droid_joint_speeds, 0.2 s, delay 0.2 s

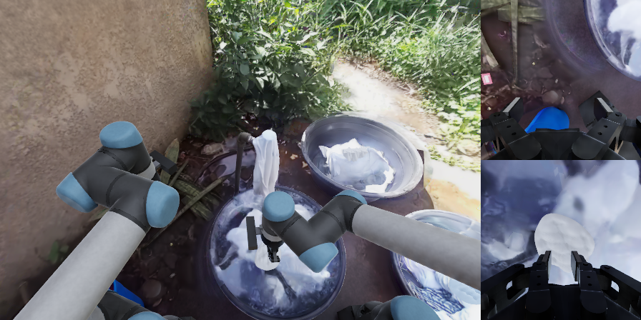R joints -145 -98 130 -121 -90 -55, 226 -13 257, 0 -1 -100, 100 1 0, 26. L joints -204 -116 117 -89 -91 17, 322 331 417, -4 0 -100, -66 -75 2, 85. Camera -46 80 1026, 66 -1 -75, -5 -100 -3

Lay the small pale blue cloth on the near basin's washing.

[-0.35, -0.50, 0.03, 0.46, -0.01, 0.15, 0.00, 0.00, 0.00, 0.00, 0.00, 0.00, 0.00, 0.00]
